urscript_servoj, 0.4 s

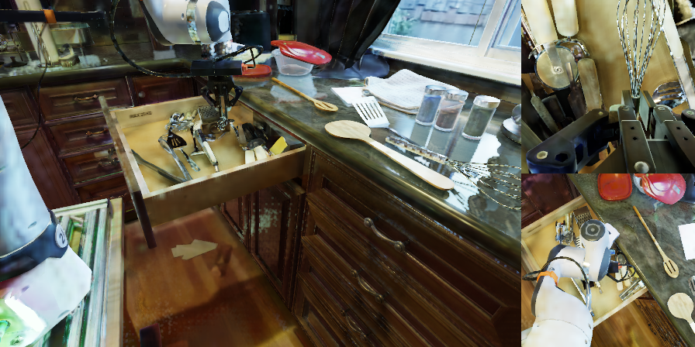R joints 29 25 18 -114 -15 139 -11, 425 444 -47, 3 -1 -100, -92 39 -3, 9. Camera 220 -392 293, 31 78 -55, 93 -37 0
servoj([0.5130, 0.4335, 0.3097, -1.9861, -0.2589, 2.4329, -0.1922])
rq_move(227)

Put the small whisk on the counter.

servoj([0.4560, 0.2486, 0.3680, -2.0021, -0.1312, 2.2679, -0.3566])
rq_move(255)
